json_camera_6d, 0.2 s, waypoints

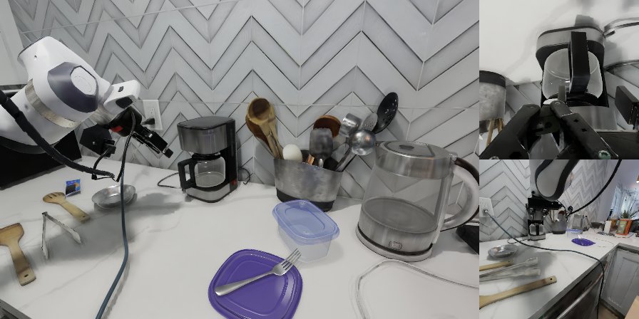R -217 -23 670, 46 53 71, -73 -22 65, 54. Camera 405, -3 -93 -36
{"arm": {"position": [-0.217, -0.023, 0.670], "rotation": [-0.503, 0.816, -0.285, -0.729, -0.223, 0.648], "gripper": 0.054}}

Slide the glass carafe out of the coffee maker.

{"arm": {"position": [-0.208, -0.020, 0.679], "rotation": [-0.525, 0.807, -0.272, -0.711, -0.240, 0.661], "gripper": 0.054}}
